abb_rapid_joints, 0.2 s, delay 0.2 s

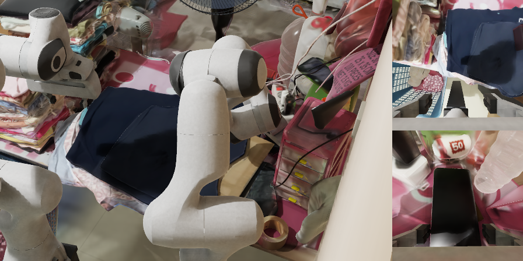R joints 13 39 -23 -121 -24 164 111, 574 -355 33, 9 -37 -93, -75 -64 18, 77. L joints 0 -39 0 -159 -1 119 44, 327 225 313, -1 -1 -100, 2 -100 1, 78. Camera -580 -341 1228, 68 15 -72, 22 -98 0
T_ROB_R: MoveAbsJ [13.0,38.8,-23.4,-121.2,-24.0,163.9,110.6], vmax, fine, tool0;
T_ROB_R: g_MoveTo 77.5;
T_ROB_L: MoveAbsJ [-0.2,-39.1,-0.4,-158.7,-0.9,119.1,44.0], vmax, fine, tool0;
T_ROB_L: g_MoveTo 78.0;

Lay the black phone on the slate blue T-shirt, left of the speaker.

T_ROB_R: MoveAbsJ [11.1,39.1,-22.4,-123.3,-23.5,170.3,111.2], vmax, fine, tool0;
T_ROB_R: g_MoveTo 78.0;
